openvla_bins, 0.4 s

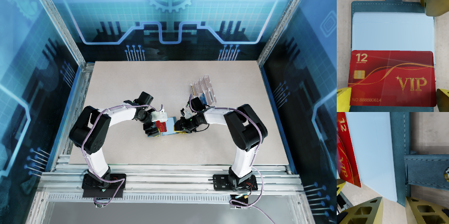R 47 101 1018, -67 43 61, 74 29 62, 22. L -61 71 1023, 48 40 78, 15 84 -52, 84. Camera 953, -1 -50 -87

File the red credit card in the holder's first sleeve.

128 128 128 128 128 128 59 119 130 127 130 126 131 200
